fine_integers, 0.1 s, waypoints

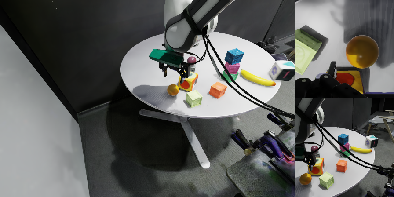R 603 228 98, 0 0 -100, 89 45 0, 88. Camera 142 540 540, 66 -24 -71, -42 -90 -9
60258,22817,9793,16511,26726,-17,8820

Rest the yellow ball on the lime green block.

60318,22989,4955,16651,26686,-49,8819
